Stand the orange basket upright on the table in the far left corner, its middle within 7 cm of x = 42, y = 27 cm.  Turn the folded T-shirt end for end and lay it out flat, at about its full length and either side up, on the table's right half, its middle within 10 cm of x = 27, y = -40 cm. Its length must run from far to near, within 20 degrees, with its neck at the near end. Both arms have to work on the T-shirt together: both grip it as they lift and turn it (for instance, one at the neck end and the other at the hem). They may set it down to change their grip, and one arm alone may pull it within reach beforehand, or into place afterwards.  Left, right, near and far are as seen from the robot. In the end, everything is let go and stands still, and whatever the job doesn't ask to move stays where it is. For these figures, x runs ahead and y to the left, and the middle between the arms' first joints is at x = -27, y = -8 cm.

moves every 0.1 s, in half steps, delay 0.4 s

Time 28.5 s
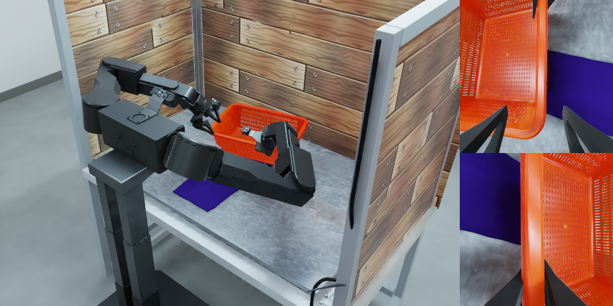C534 R531766644477578558536452580014e557728544 L490752657561579499463527411064e388694681

L517522489
L518524487
L515522487500502503500e520520499
L512520490e517520499
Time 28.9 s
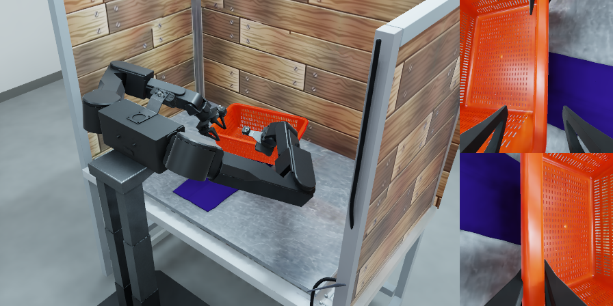C534 R531766644477578558536452580014e557728544 L493757657560580499463526411064e394697682

L514516488
L518510490
L518508490499502498500
L514508488
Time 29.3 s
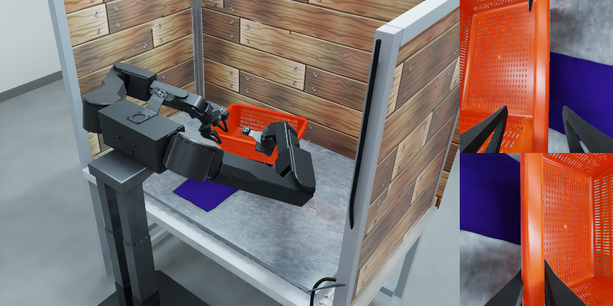C534 R531766644477578558536452580014e557728544 L495761656559581499463526411064e396699682

L508504488
L508500488
L508500488
L508500488
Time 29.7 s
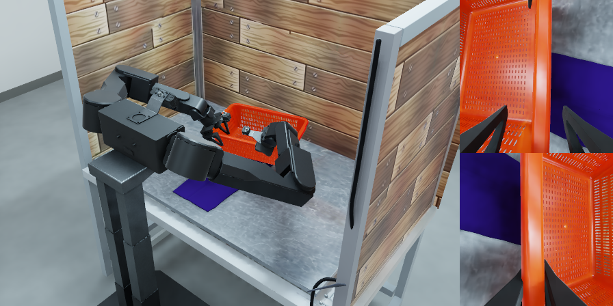C534 R531766644477578558536452580014e557728544 L496763657559581499463526410064e398701682

L508500488
L505500491
L502500496
hold
hold
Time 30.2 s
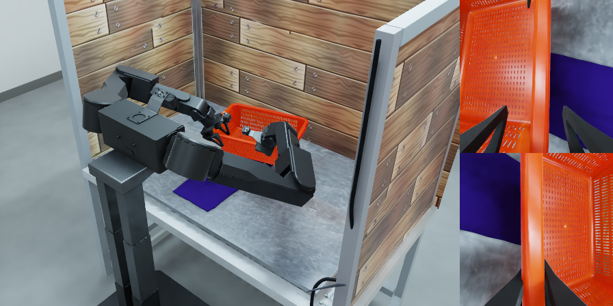C534 R531766644477578558536452580014e557728544 L497764656559581498463525411064e398701682

L502500499500500500460
L502500499500500500460
L500500497500500500460
L500500500500500500470
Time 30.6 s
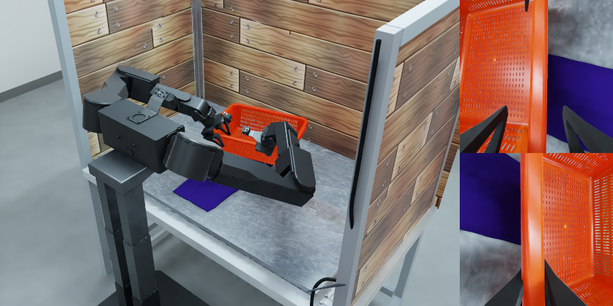C534 R531766644477578558536452580014e557728544 L497764655559581498463525411064e399701682

L498498501500500500484
L498500501500500500485
L500500500500500500485
hold
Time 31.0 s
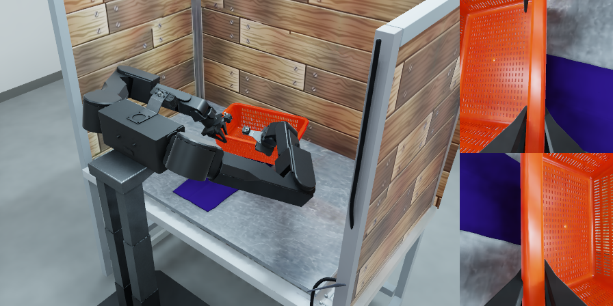C534 R531766644478578558537451579014e557728544 L498763655559581498463525411016e399701682

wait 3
R498500501502500499537
R500500500502500499537
R500500500500500500531
R502504499500502500511
R503504500 L501496502
R502504499
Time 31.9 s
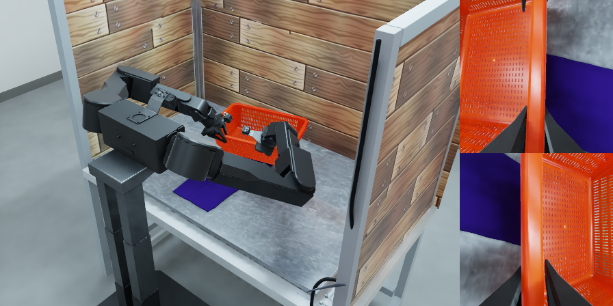C534 R530766644477578559536451579029e557728544 L497764655559581498463525411016e399702682

R500506497
R503504497
R502502499
hold
